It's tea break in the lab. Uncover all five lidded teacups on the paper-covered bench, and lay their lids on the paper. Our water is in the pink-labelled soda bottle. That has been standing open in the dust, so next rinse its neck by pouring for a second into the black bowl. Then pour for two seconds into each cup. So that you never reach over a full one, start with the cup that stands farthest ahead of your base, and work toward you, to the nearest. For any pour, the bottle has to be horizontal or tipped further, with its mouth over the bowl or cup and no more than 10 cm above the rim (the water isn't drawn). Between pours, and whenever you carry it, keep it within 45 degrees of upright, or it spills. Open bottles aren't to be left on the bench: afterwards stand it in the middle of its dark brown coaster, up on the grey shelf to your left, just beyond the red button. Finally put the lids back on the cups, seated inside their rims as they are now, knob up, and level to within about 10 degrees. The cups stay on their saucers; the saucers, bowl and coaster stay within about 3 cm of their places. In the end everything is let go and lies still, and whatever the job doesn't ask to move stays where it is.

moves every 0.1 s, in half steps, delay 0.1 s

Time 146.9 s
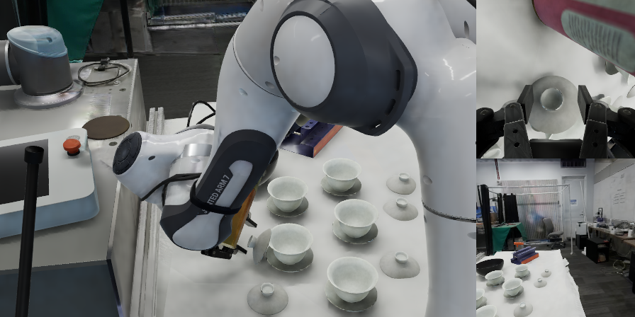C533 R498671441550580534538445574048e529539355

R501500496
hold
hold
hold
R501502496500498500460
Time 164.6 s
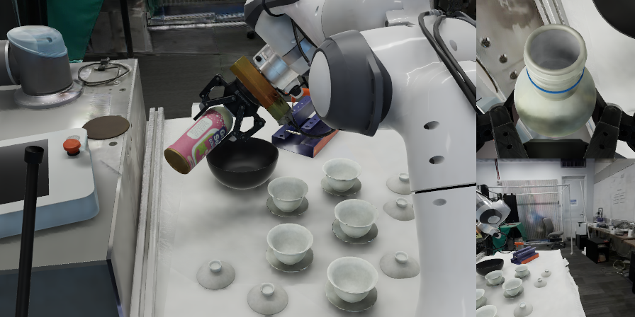C533 R477637485426567489566567466067e542559379

R510534527469504523490
R509530525470504521490
R513534527469504523490
R516536527468504524490
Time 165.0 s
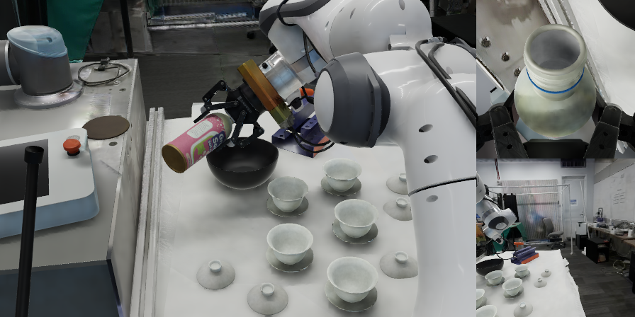C533 R476639485420557480559568457067e545569384

R518536527468504524490
R521534527477506517490
R523530528484506510490
R521522524492504506490
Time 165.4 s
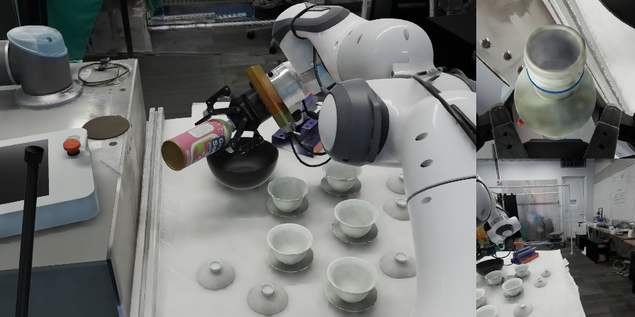C533 R475642486415546474553568449067e547579389

R518514521492504503490
R520512520493504501490
R521516518493504501490
R521518515496504501490
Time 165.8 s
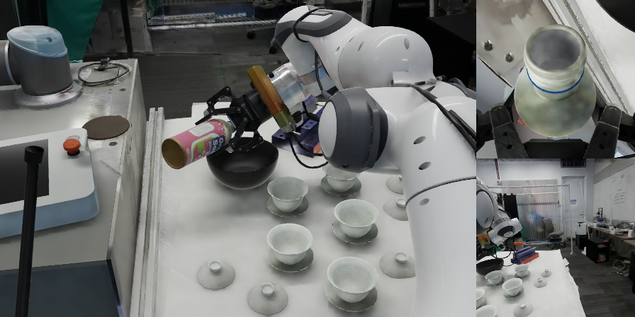C533 R475642487414544473551567447066e548582390

R518514513
R510506510
R501498504
R496494501
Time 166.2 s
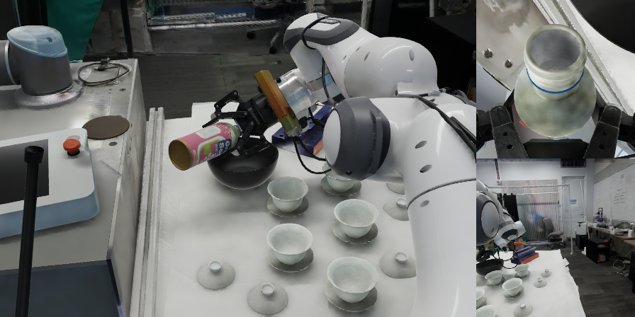C533 R478645489413542474549567445066e549586391

R494496497
R499500496
R500504494
R500504494
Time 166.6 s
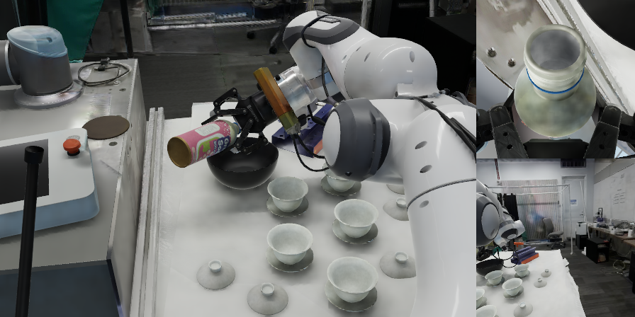C533 R478644489413543474549568445066e549587391

R501502496
hold
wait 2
R501494499511500489490
R503486497525500477490
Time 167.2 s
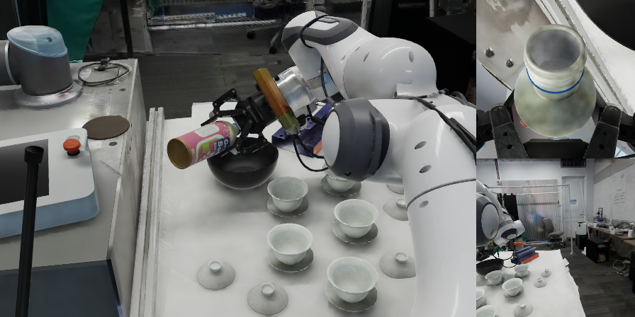C533 R478644489414543474550567446066e549586391

R503478500537502469490
R503470497544500464490
R508468491545500463490
R514472489545500463490
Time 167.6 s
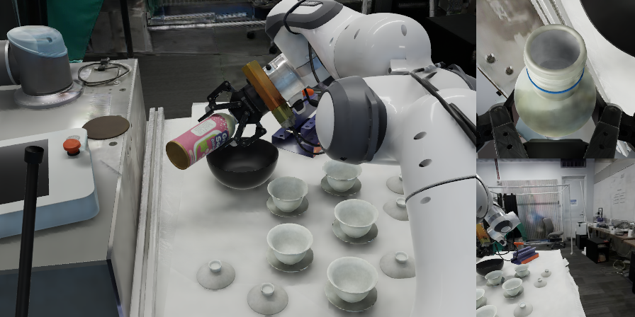C533 R477641492421559483559568456066e545575387

R520480489544500462490
R523484489542498463490
R525486491542498463490
R525484494544498464490
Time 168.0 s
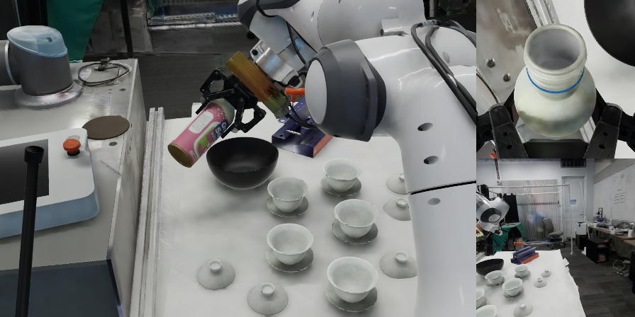C533 R478637493434575498572563470066e541560379

R527484498545496463490
R527482501545496463490
R531482503542496463490
R534482503542496463490
